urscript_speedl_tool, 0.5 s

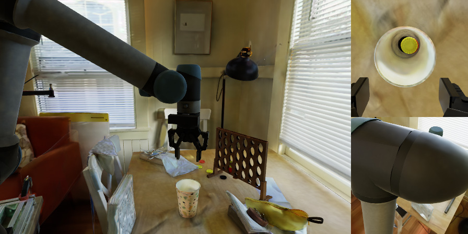R 42 281 654, 0 100 0, -96 0 28, 60. Camera 501, 0 21 98, 100 0 0

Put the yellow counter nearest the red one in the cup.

speedl(in_tool([0.000, 0.000, -0.002, 0.00, 0.00, 0.00]), a=5)
rq_move(75)
